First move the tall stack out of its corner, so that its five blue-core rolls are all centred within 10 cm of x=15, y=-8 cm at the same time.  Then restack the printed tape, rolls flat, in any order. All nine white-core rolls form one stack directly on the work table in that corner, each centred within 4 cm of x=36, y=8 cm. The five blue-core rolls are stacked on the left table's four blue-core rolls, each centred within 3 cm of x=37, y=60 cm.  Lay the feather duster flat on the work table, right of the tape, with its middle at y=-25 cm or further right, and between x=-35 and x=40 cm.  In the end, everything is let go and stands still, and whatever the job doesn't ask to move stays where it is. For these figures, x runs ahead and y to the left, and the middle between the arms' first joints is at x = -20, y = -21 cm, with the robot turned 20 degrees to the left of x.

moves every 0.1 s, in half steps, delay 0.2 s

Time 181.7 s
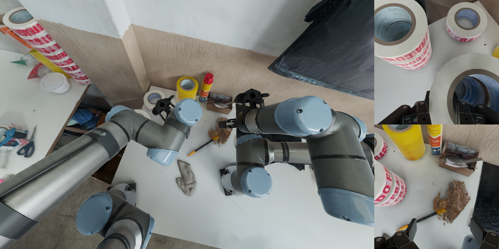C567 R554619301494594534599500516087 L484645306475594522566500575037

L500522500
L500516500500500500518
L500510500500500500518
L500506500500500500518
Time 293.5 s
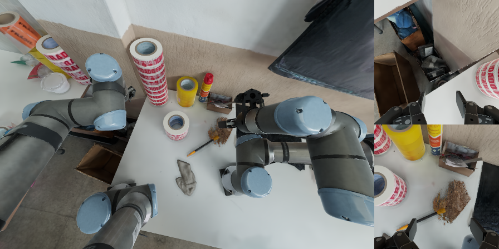C567 R554619301494594534599500516087 L431634328475594523567500574055

L709550409
L707552409
L705552409
L675546423
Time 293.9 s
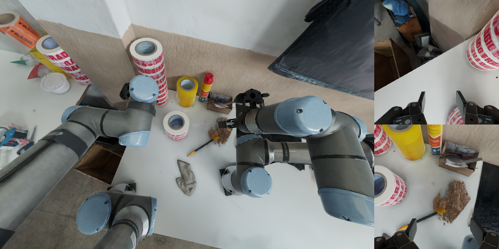C567 R554619301494594534599500516087 L457640318475594522566500575055

L645538436
L599526457
L559516472
L531508485
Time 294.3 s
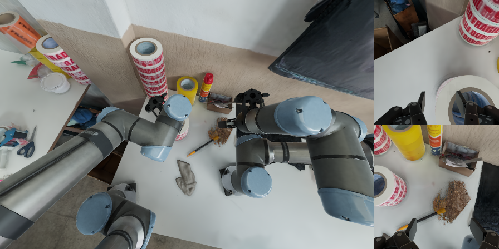C567 R554619301494594534599500516087 L478646308475594522566500575055

L515504492
L507502496
hold
hold
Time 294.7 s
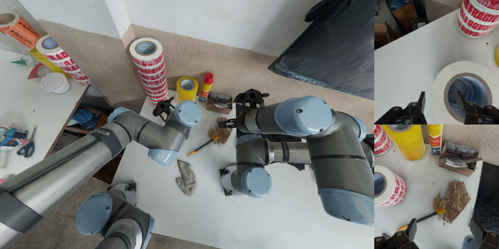C567 R554619301494594534599500516087 L484647306474594522566500575055

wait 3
L498532500
L496564501
L496584501
L496592501
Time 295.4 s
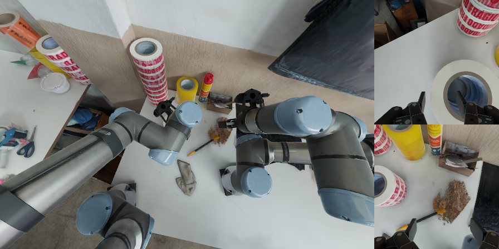C567 R554619301494594534599500516087 L484648306474594522566500575055

L496570499
L498550499
L498526499500500500460
L498510499500500500460
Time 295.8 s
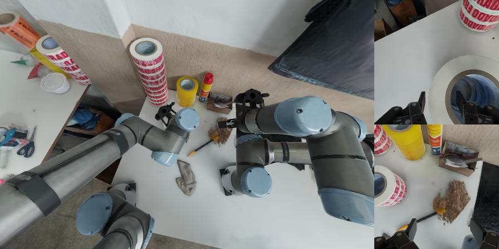C567 R554619301494594534599500516087 L484658306474594522566500575055

L500500500500500500460
L500496500
L485472506500500500460
L469450509500500500463
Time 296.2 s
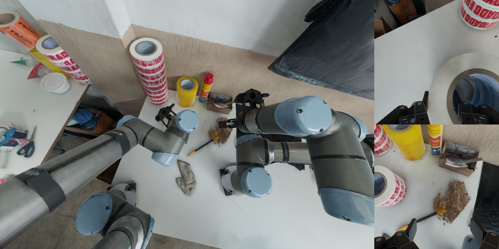C567 R554619301494594534599500516087 L484660306474594522566500575040

L422430528500500500463
L378420542500500500463
L338420556
L309422563
